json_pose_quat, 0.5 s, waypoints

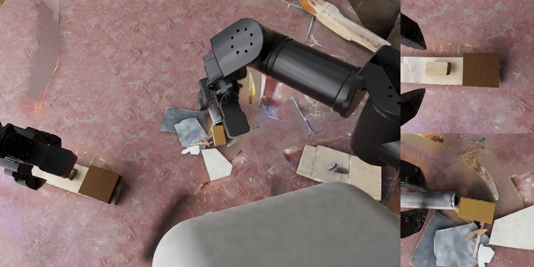R 493 10 22, 14 5 -99, -32 95 0, 29. L 305 393 115, 0 0 -100, -95 33 0, 64. Camera 139 49 854, 31 0 -95, -1 -100 0
{"right": {"position": [0.493, 0.010, 0.022], "rotation": [0.071, -0.161, 0.984, 0.012], "gripper": 0.029}, "left": {"position": [0.305, 0.393, 0.115], "rotation": [0.002, -0.581, 0.814, 0.000], "gripper": 0.064}}

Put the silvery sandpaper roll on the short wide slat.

{"right": {"position": [0.483, -0.004, 0.077], "rotation": [0.067, -0.151, 0.986, 0.009], "gripper": 0.000}, "left": {"position": [0.333, 0.281, 0.107], "rotation": [-0.069, -0.624, 0.776, -0.056], "gripper": 0.065}}
